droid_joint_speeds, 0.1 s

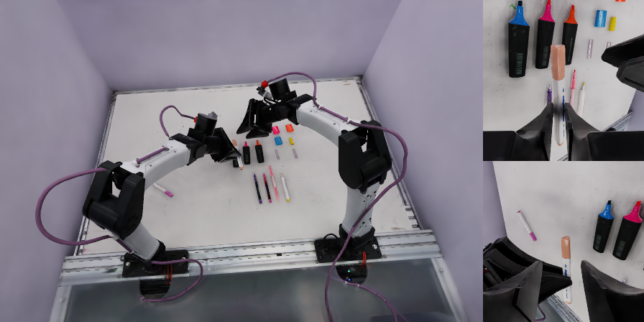R joints 24 112 87 -25 -35 39, 390 -6 145, 24 73 -63, 7 -67 -74, 45. L joints -30 96 61 -14 14 -53, 325 31 108, 42 -53 -74, 15 -76 63, 13. Camera -137 27 889, 48 -2 -87, -7 -100 -2

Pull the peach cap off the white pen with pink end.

[0.04, 0.03, -0.03, 0.08, 0.03, 0.04, 0.48, 0.01, 0.00, -0.05, -0.01, 0.04, 0.09, 1.00]
